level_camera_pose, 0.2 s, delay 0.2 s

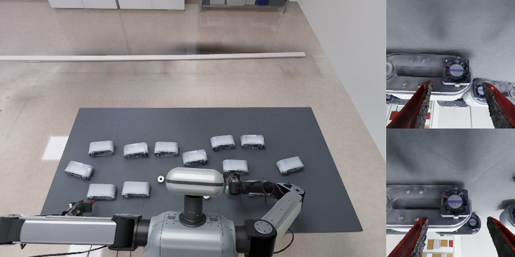R 238 1231 519, 1 78 62, -100 1 1, 59. L -551 1234 354, 0 79 61, -100 0 0, 59. Camera 1303, 2 82 57, 100 -2 0
R559808380501578562400501501059 L362808338500579561400500500059

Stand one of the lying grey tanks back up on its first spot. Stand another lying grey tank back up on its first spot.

R560811381502579562400501502058 L362811340500579561400500500058
